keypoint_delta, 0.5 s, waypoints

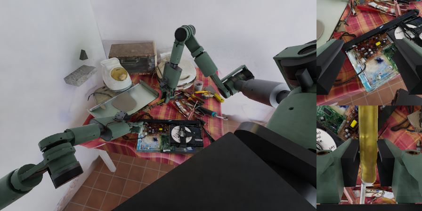R 35 585 571, -18 97 -14, -57 2 82, 17. L -102 524 381, 41 64 65, 84 0 -54, 51. Base. Head -32 48. Camera 804, 0 75 67, 100 0 0

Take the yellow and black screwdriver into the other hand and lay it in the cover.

R436493451498499508510498474 L498522581513502476534502487 B500500502 E501500
